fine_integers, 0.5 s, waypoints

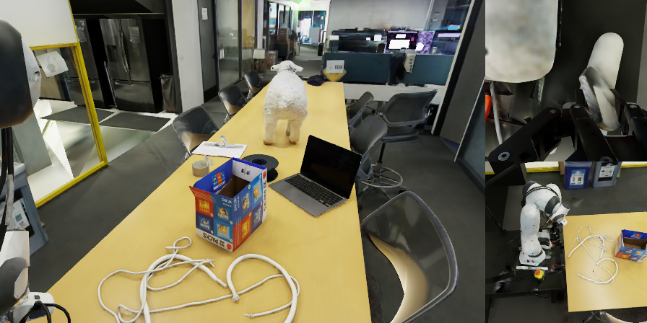R 108 261 45, -46 -10 -88, -20 98 -1, 30. Camera -7 -272 706, 85 27 -44, 30 -95 -1
10778,26092,4490,2594,-26458,757,2993

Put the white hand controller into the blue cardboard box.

17997,26400,12854,3567,-26904,637,0
